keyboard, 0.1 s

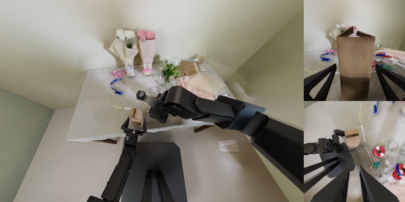R 5 368 152, -39 91 14, 34 0 94, 23. L -92 512 168, 15 -14 98, 99 0 -15, 97. Base. Camera 630, 0 86 50, 100 0 0

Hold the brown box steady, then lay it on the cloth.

R> a10 f4 s4 k3 e2 l2 L> x5 B 0 0 -0.2
